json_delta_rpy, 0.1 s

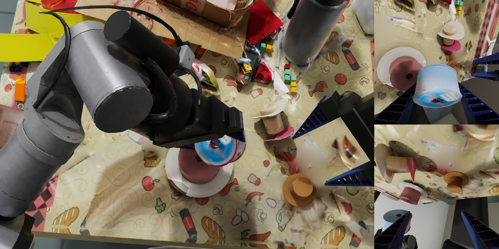R 341 -188 97, -22 62 -75, -72 -62 -31, 90. L 351 -34 127, 6 -52 -85, 8 -85 52, 72. Camera 136 5 835, 32 2 -95, 6 -100 0

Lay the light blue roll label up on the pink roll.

{"right": {"position": {"x": -3.1, "y": -2.4, "z": -8.4}, "rotation": {"roll": -4.6, "pitch": 2.0, "yaw": 0.7}, "grip": 0.78}, "left": {"position": {"x": -1.6, "y": 8.1, "z": -4.6}, "rotation": {"roll": 5.2, "pitch": 5.6, "yaw": 3.6}, "grip": 0.55}}
